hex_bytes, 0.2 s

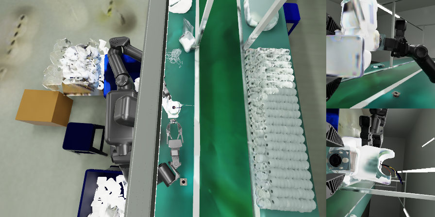R 65 1026 197, -7 -8 99, 99 -11 6, 44. L 39 1064 366, 44 8 -89, -6 100 6, 64. Camera 1792, 0 96 28, 100 0 0

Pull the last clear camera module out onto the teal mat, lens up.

80580A7DC800800800FFF800800800800800800C23
